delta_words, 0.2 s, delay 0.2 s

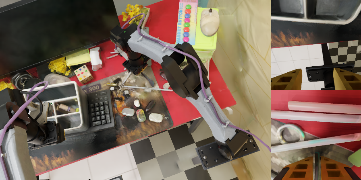R -78 852 415, 4 100 -4, 72 0 69, 5. L -335 666 101, 0 100 -1, 97 0 23, 36. Camera 865, -10 93 36, 99 11 0

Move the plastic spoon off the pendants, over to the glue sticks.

R right 1 up 5 near 1 tipaway 0 close 5 L right 0 open 1
